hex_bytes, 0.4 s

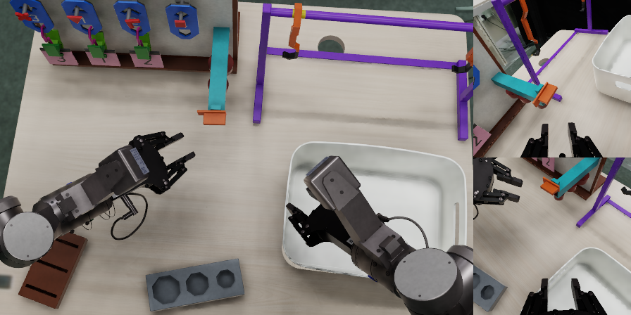R 98 825 178, -46 71 54, 76 1 65, 31. L -84 837 263, 74 38 56, 51 23 -83, 26. Camera 975, 0 96 28, 100 0 0

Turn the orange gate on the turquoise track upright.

6908576BE8BE7846B492290F88785599761BA6EA24
